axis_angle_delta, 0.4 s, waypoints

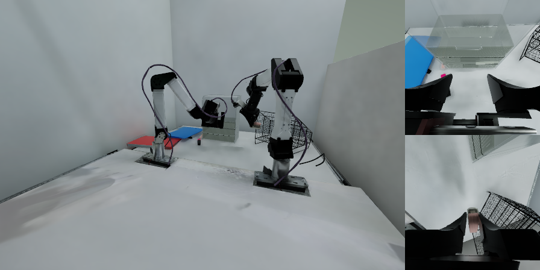R 333 -149 171, 30 28 -91, 95 -22 24, 28. L 327 82 138, 96 -2 -28, -3 -100 0, 90. Camera -700 -224 399, 89 34 -29, 36 -93 0

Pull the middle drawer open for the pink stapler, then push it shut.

right position: 0.1 0.4 0.1; rotation: -0.65 0.60 0.46 0.9; gripper: 0.0
left position: 0.0 -0.1 0.0; rotation: 0.91 0.37 -0.16 0.5
